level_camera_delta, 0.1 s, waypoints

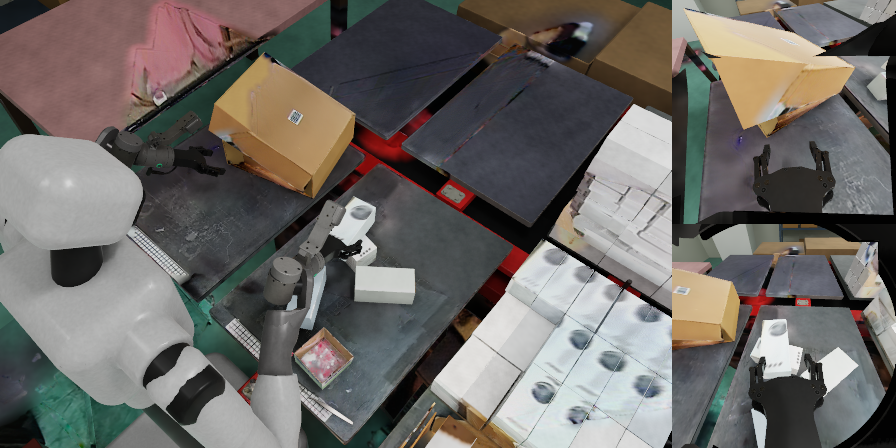R 21 1023 687, 48 48 74, 84 0 -55, 72. L -326 1084 970, 67 61 42, 54 -2 -84, 72. Camera 1176, 0 82 58, 100 0 0

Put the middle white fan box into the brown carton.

R486497506503498501500
